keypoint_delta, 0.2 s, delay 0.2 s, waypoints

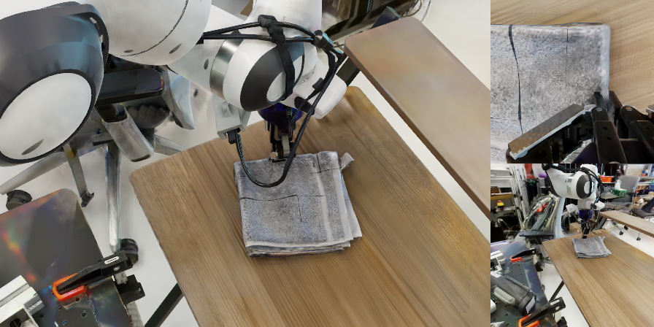R 54 815 627, 1 100 0, -13 0 99, 9. Camera 843, 0 80 60, 100 0 0

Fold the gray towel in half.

R505459465493501546496495527
